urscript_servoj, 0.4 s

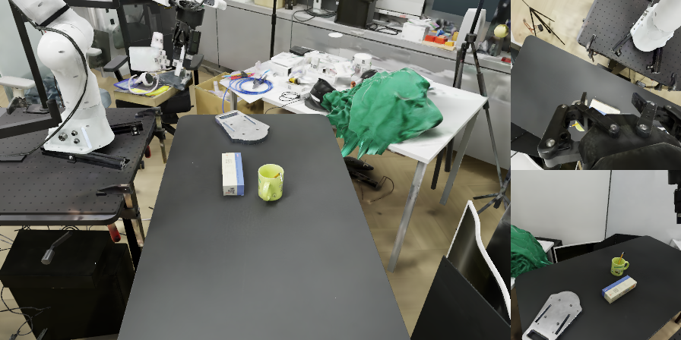R joints 2 -26 -4 -140 -15 99 -22, 337 -79 460, -27 -22 -94, -44 90 -9, 88. Camera 517 -1199 876, 3 82 -58, 100 -3 0
servoj([0.0330, -0.4485, -0.0785, -2.4355, -0.2652, 1.7275, -0.3907])
rq_move(0)

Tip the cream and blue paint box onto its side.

servoj([0.0827, -0.3341, -0.0336, -2.4938, -0.3290, 1.8792, -0.4207])
